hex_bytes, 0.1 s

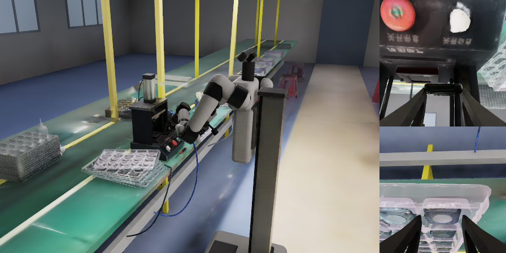R 59 846 2148, -37 91 19, -42 2 -91, 44. L -133 710 1863, -57 80 19, -28 2 -96, 38. Camera 867, 0 34 94, 100 0 0

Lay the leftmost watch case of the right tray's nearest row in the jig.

8097FC81480080080082B82392E7DF7E286E7A4A56
